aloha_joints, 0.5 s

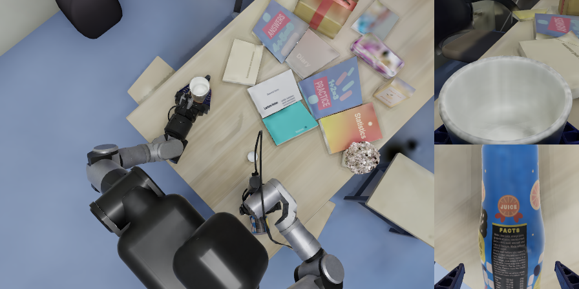R joints -57 -29 70 -107 -57 98 -58, 225 -73 79, -7 -8 -99, 81 -59 -1, 79. L joints 4 37 -30 -79 -85 46 -45, 400 420 69, 92 34 -17, 35 -94 1, 77. Camera 154 71 1423, 10 10 -99, 72 -69 0
[0.066, 0.646, -0.532, -1.387, -1.482, 0.801, -0.778, 0.74, -0.994, -0.505, 1.213, -1.861, -0.994, 1.717, -1.006, 0.77]

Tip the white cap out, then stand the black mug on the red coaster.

[0.041, 0.632, -0.550, -1.328, -1.512, 0.810, -0.819, 0.35, -0.964, -0.494, 1.322, -1.742, -0.932, 1.576, -1.039, 0.75]
